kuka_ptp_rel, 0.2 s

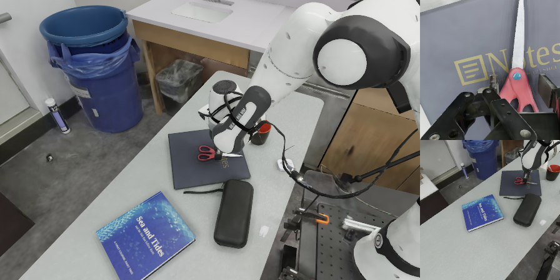R joints -25 41 -4 -118 -8 165 -34, 530 -294 42, 6 -12 -99, -24 96 -13, 48. Camera 370 341 809, 20 -65 -73, -96 -29 0

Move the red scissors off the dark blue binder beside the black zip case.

PTP_REL {A1 0.35, A2 0.82, A3 -0.33, A4 0.30, A5 -0.11, A6 0.65, A7 0.31}
GRIP(8.1)
